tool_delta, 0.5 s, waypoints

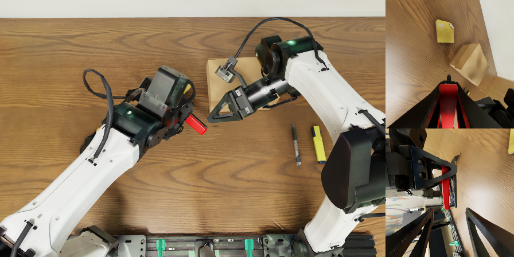R 56 587 236, -83 47 -31, 30 84 46, 54. L -26 608 263, 25 83 49, 59 -54 60, 22. Camera 789, 0 94 33, 100 0 0

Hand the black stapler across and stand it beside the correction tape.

R463508433473509503501 L531462474515485523478
